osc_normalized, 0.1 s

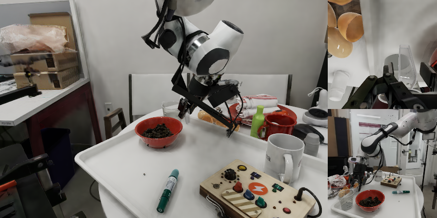R 686 139 74, -5 48 -87, -100 -9 0, 43. Camera 164 -369 405, 59 71 -39, 75 -66 -5

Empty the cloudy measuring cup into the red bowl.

[-0.002, 0.001, 0.000, 0.000, 0.000, 0.000, -0.40]
